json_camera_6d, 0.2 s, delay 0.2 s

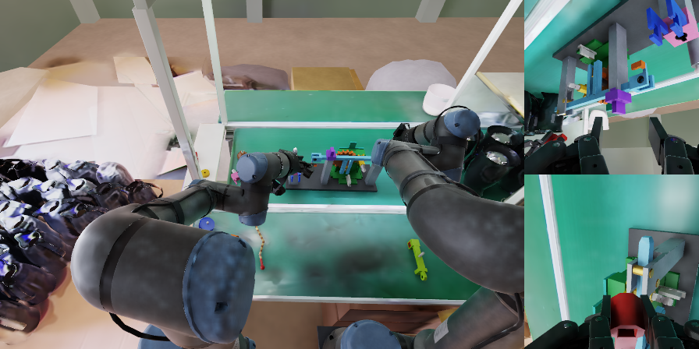R 477 -102 959, -10 9 99, -3 99 -10, 27. L 151 -42 895, 59 -8 80, -70 -55 46, 42. Camera 914, -1 -65 -76
{"right": {"position": [0.477, -0.102, 0.959], "rotation": [0.995, 0.037, 0.095, -0.027, 0.995, -0.097], "gripper": 0.027}, "left": {"position": [0.151, -0.042, 0.895], "rotation": [-0.405, 0.834, 0.375, -0.699, -0.547, 0.461], "gripper": 0.042}}

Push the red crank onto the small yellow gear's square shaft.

{"right": {"position": [0.467, -0.053, 0.989], "rotation": [0.950, -0.291, 0.110, 0.284, 0.956, 0.078], "gripper": 0.000}, "left": {"position": [0.151, -0.042, 0.895], "rotation": [-0.405, 0.834, 0.375, -0.699, -0.547, 0.460], "gripper": 0.042}}
